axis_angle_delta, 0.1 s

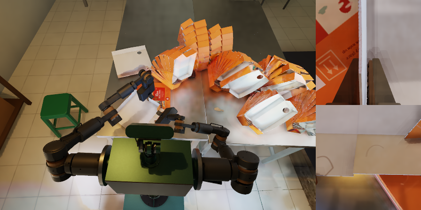R 400 -23 86, 40 43 -81, 82 -57 9, 71. L 560 65 64, -6 -10 -99, -81 59 -1, 2. Camera -153 -34 1195, 51 2 -86, 4 -100 0

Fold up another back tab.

right position: -0.5 -0.8 -0.7; rotation: 0.94 0.16 -0.31 0.8; gripper: 7.2
left position: 0.0 0.0 0.0; gripper: 0.0
